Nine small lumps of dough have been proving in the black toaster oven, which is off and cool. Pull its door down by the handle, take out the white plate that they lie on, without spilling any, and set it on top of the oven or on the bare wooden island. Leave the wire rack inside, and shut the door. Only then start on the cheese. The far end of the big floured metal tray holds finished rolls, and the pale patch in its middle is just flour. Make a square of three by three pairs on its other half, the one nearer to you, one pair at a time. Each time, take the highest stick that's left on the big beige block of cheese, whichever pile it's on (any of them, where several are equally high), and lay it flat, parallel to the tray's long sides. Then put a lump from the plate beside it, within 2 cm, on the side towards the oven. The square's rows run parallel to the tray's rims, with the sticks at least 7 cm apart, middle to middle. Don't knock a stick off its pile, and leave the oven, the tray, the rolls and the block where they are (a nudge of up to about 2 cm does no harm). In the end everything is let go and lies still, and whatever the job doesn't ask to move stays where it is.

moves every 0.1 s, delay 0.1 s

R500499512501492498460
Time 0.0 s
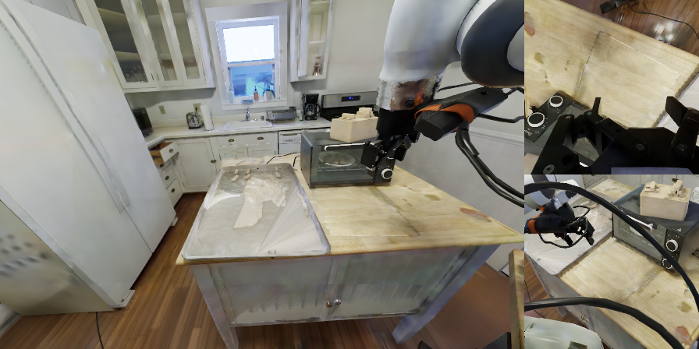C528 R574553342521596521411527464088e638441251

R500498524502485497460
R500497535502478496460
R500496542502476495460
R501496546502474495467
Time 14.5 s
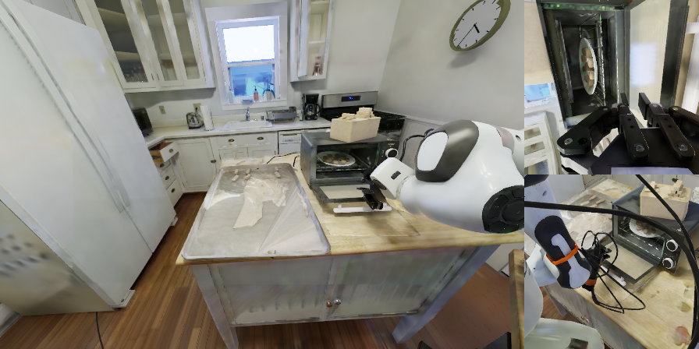C528 R577578371500545589497589455022e620444283

R508488560498500496500
R508491557498500496500
R508492546499500496500
R508492541500500497500
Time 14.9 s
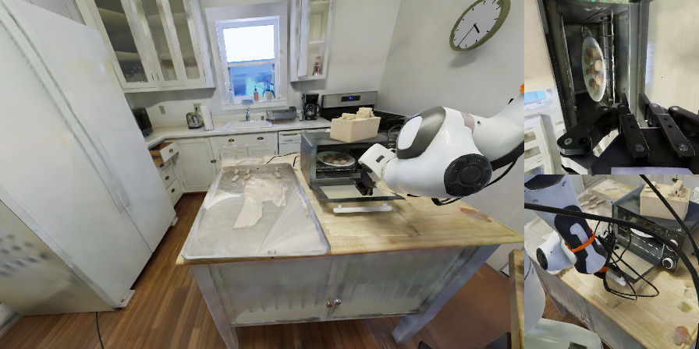C528 R577578384500548588497588452022e621445288

R507492536501500497500
R508490535501500497500
R509490533502500496500
R510489530502499496500
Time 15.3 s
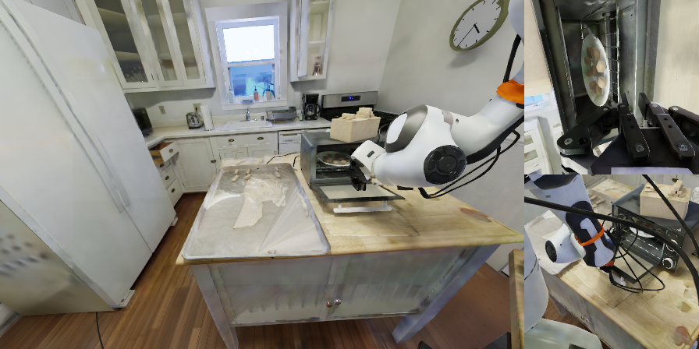C528 R576578390500550587496587451022e620447292

R510489527502499496500
R511488525502500496500
R511487524502500496500
R511487523502500497500
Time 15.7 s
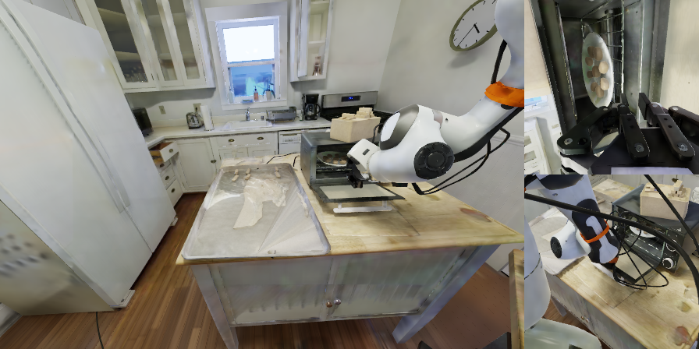C528 R576579395500550587497587450022e619448295

R511487522502500497500
R512487520503500497500
R512487517503499496500
R512487515503499496500
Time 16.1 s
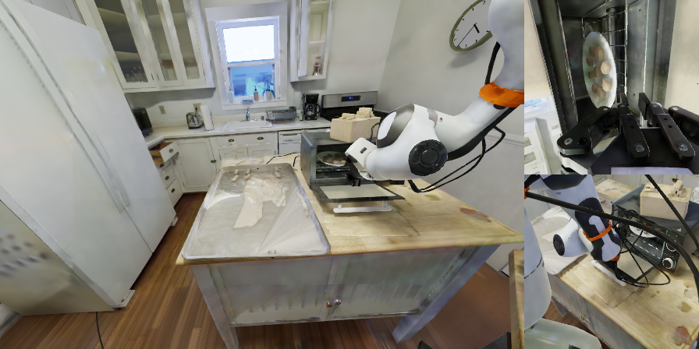C528 R576579397500550586496586450022e619449296

R512487514503500496500
R512486513503500497500
R512486513503500497500
R511487511502500497500
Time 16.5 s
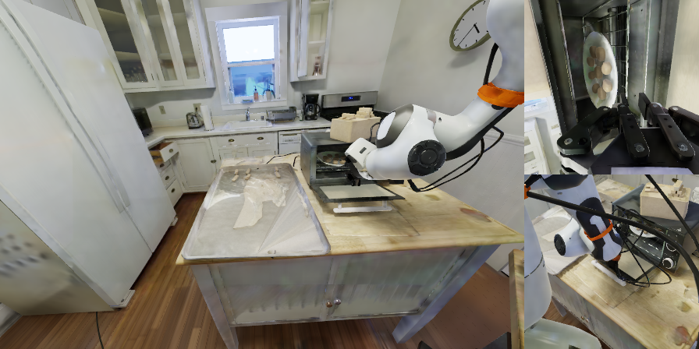C528 R577578399501550587498587450022e619449296

R508489507
R504491502
R500494499
R499496497
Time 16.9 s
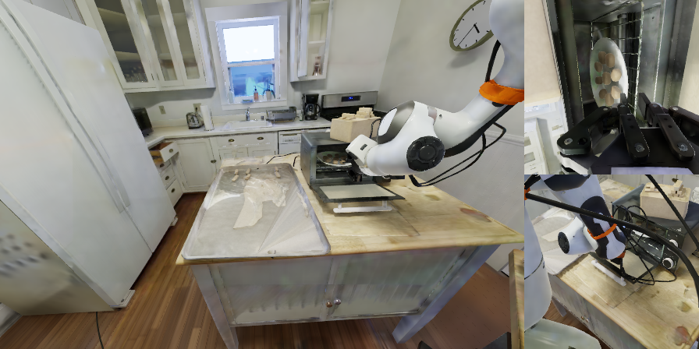C528 R579576401502548587499587452022e620448296

R500499497
R501501496
R501502497
R501501497
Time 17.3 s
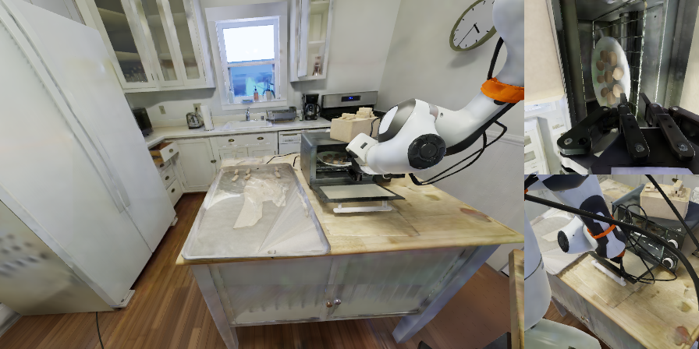C528 R579576401501549587500587451022e621448295

hold
hold
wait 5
R501503509501500500495
R502506517501500500495
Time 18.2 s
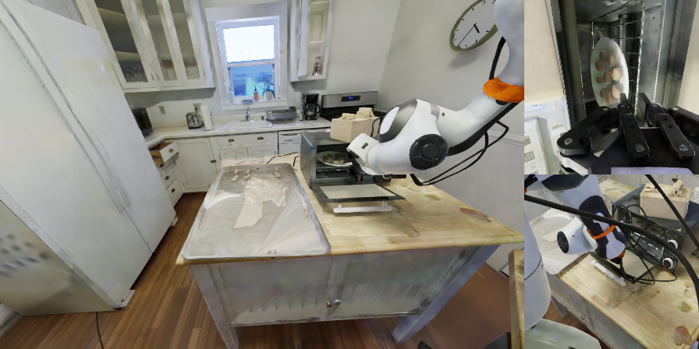C528 R579576400501549587500587451021e621448295

R503507522
R502510525
R501514525
R499516523
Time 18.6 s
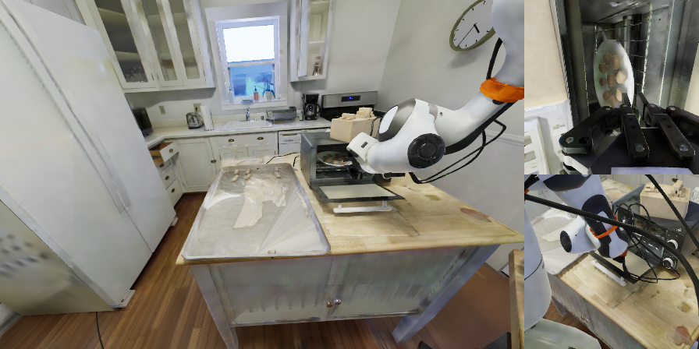C528 R580575404502548588500588452017e620449297

R498516521
R498516520
R498515519
R498514518
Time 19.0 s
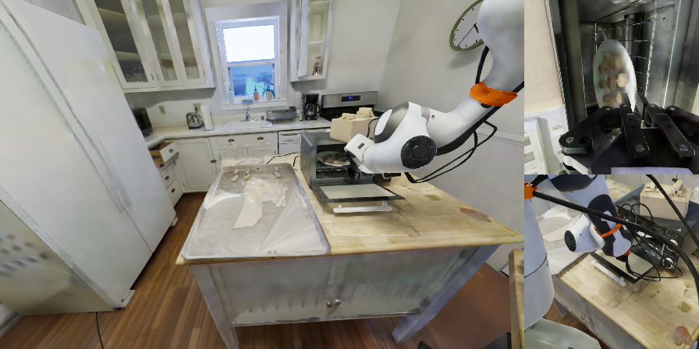C528 R580577407502548588501588452017e620451300

R498514517
R499512514
R499511512
R499510510
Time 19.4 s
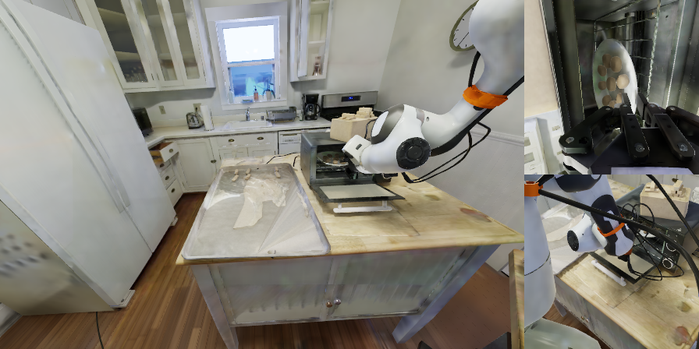C528 R580578409502548588501588452017e619452302

R499509509
R499508509
R499508508
R499508507
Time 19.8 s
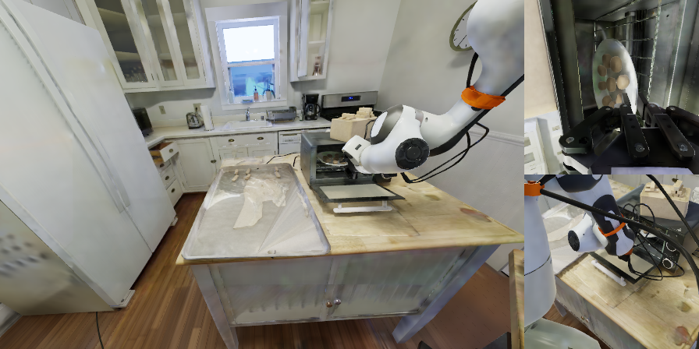C528 R580579410502547588500588453017e619452303

R499507505
R499504503
R499501501
hold
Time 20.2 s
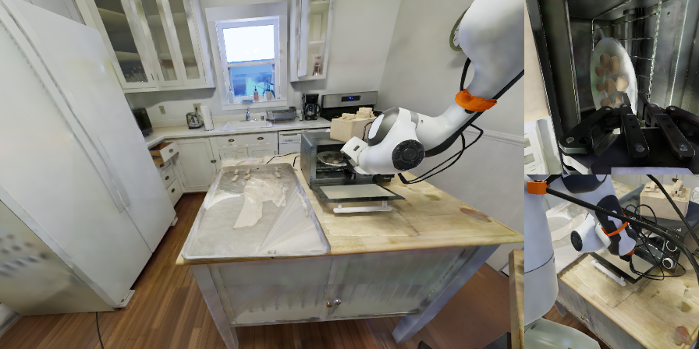C528 R580581412501548588500588452017e618453305

hold
R501499498
R501499498
R501499498
R501499498
R501499498
R501499498
R501499498
R501499498500500500483
R501499498500500500483
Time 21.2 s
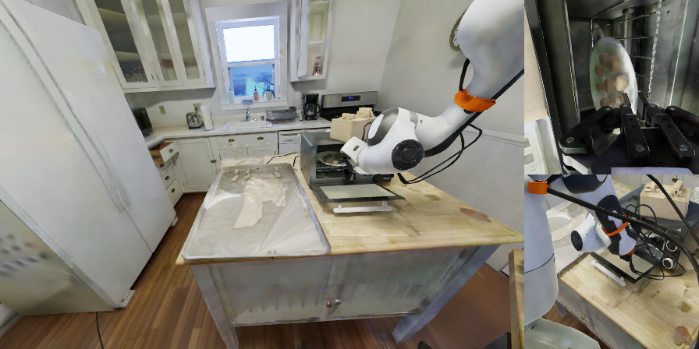C528 R580581412501548588500588452014e618454305

R501499498500500500485
R501498500500500500494
R501498500500500500494
R501498500500500500494
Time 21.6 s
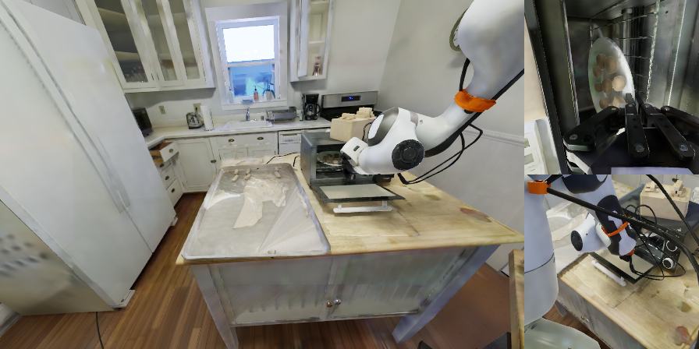C528 R580581412501549587499587451005e618453304

R500498499
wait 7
R500490492
R500480484
R499480470
R499481460
R498485453
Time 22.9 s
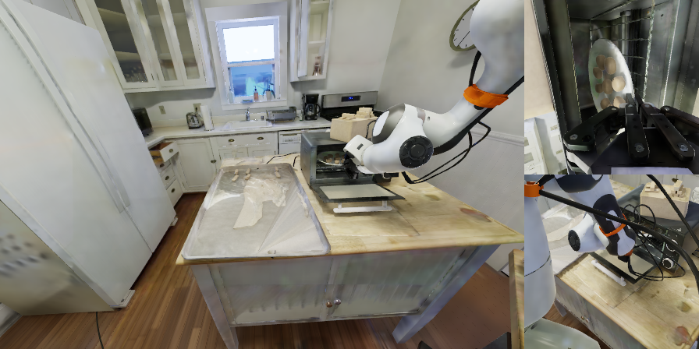C528 R580579406500550587500587450005e620450300

R499487450
R500487451503502499495
R501487453504503500495
R501486454504503500495
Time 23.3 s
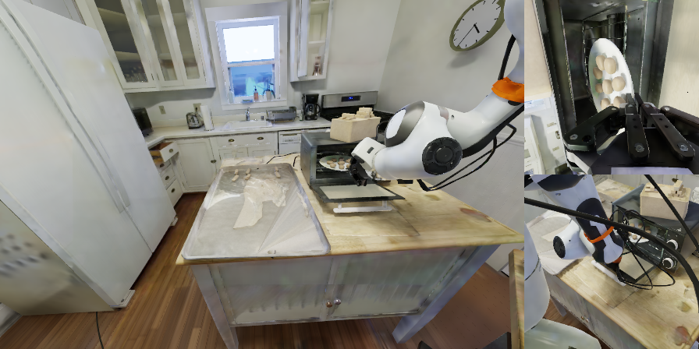C528 R579578392499552586500586448005e621447292

R501486454505502500495
R501486454505502500495
R501485455505502500495
R502485455504503501495
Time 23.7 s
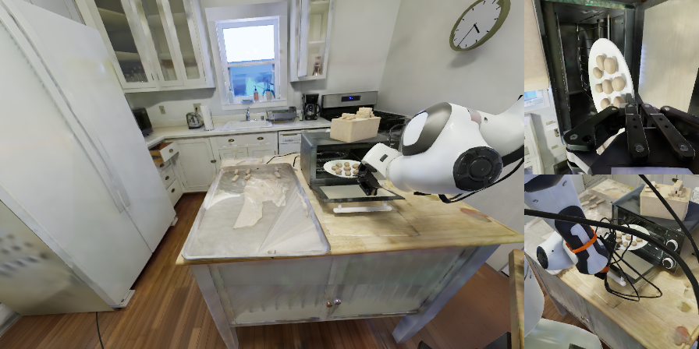C528 R579578376500552586501586448005e623443283

R502484456505503501495
R506484456505505501495
R510485457505507501495
R519486461505512501495
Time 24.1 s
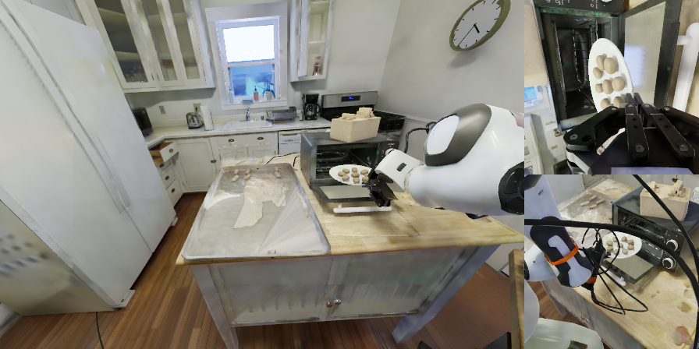C528 R580578363502552585500585448005e625442275

R527487466505516500495
R536488476505520500495
R541489484504523499495
R544491492504524499495
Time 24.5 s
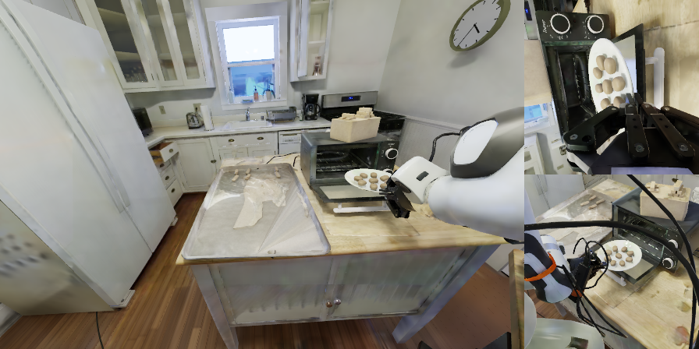C528 R590578352518551584489586450005e627441268

R545492495503525499495
R545493497503525498495
R546494498502525498495
R547496500502525498495
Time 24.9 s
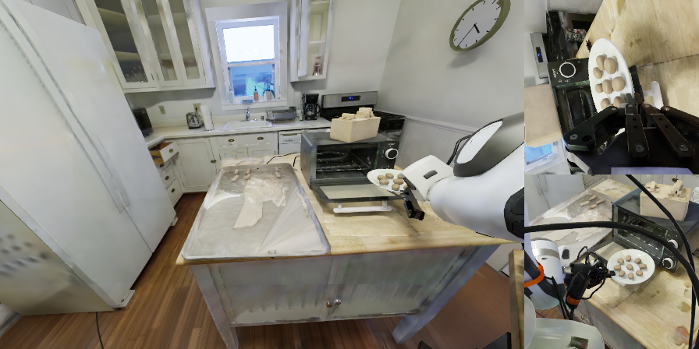C528 R604577349538550578478587456005e628440267

R549497501501526498495
R550500502501526499495
R549502502501527499495
R546510503500525499495
